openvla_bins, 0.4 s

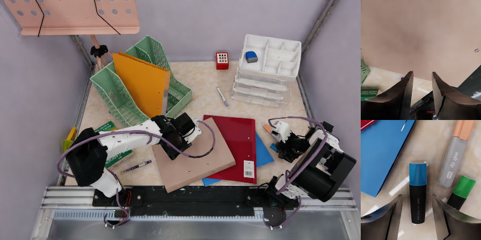R 440 133 955, -34 8 94, 66 -69 30, 49. L -30 139 916, 21 37 90, 58 70 -42, 30. Camera 937, -4 -50 -87

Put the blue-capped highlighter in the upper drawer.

128 132 135 118 121 133 140 128 128 128 128 128 128 82
